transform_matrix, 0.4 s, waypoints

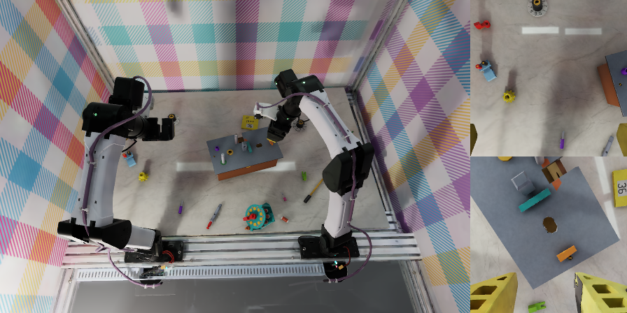R 361 -117 209, 6 32 -95, 96 -28 -3, 42. L 289 269 328, 48 0 -88, 0 -100 -1, 100. Camera -162 21 959, 49 -1 -87, -2 -100 -1
right matrix: 0.276 0.959 0.063 0.361 0.905 -0.282 0.320 -0.117 0.325 -0.031 -0.945 0.209; gripper: 0.042
left matrix: 0.877 -0.004 0.480 0.289 -0.007 -1.000 0.003 0.269 0.480 -0.006 -0.877 0.328; gripper: 0.100

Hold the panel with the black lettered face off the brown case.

right matrix: -0.097 0.992 -0.082 0.364 0.883 0.124 0.452 -0.061 0.459 -0.029 -0.888 0.176; gripper: 0.041
left matrix: 0.876 -0.005 0.482 0.289 -0.008 -1.000 0.005 0.269 0.482 -0.008 -0.876 0.328
